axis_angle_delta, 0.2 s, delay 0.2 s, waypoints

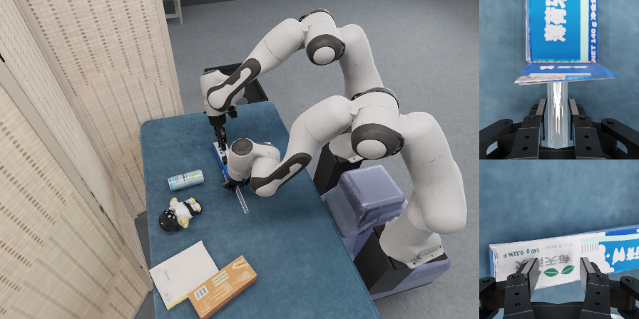R 571 -324 70, -6 37 -93, -13 92 37, 40. L 544 -107 31, 2 -20 -98, -99 -14 1, 19. Camera 684 656 1116, -13 -64 -76, -98 20 0

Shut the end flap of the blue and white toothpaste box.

right position: 0.1 0.0 -0.4; rotation: 0.49 -0.35 -0.80 0.7; gripper: 4.0
left position: -0.1 0.1 0.0; gripper: 3.3
